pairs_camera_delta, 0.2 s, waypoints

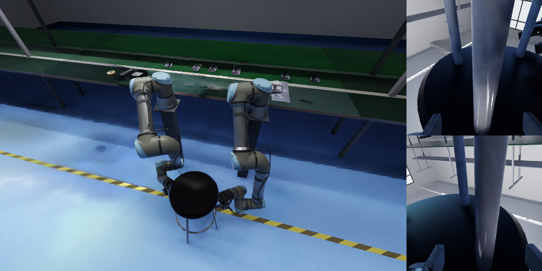R 49 424 1124, -78 9 -62, 58 45 -67, 87. L -168 370 1186, 58 11 -81, 77 -40 50, 88. Camera 1481, -2 -72 -70

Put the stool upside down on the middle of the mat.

R: position x=-19 y=+3 z=-13 rotation rx=+0.2 ry=-0.1 rz=+0.1 grip=+1 | L: position x=+14 y=+4 z=-19 rotation rx=-0.2 ry=+0.0 rz=-0.1
